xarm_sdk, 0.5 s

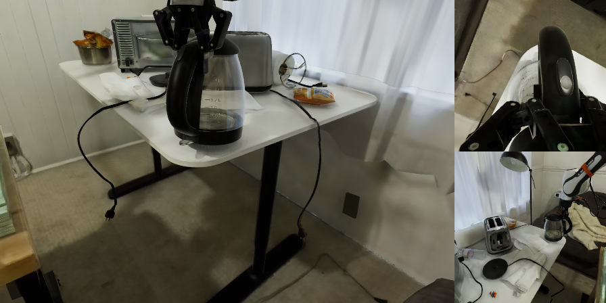R 393 -216 171, 0 -3 -100, -46 89 -2, 38. Camera 117 -645 273, 57 67 -47, 77 -63 3
arm.set_servo_cartesian([393.3, -216.3, 171.4, -178.6, -1.0, -152.8])
arm.set_gripper_position(369)

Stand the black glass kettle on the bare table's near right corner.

arm.set_servo_cartesian([397.6, -219.8, 158.6, -177.8, 0.9, -151.8])
arm.set_gripper_position(4)
